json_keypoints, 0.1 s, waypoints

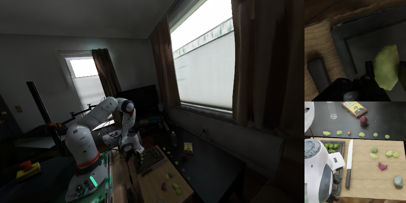R 312 158 89, 1 2 -100, 29 96 2, 29. Camera 255 -620 885, 37 90 -22, 89 -41 -18
{"arm": {"points": [311.2, 155.7, 209.4, 304.6, 134.3, 88.9, 319.1, 181.5, 89.9]}}

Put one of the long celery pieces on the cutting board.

{"arm": {"points": [300.1, 247.8, 215.4, 296.3, 237.7, 95.4, 298.8, 257.5, 95.4]}}
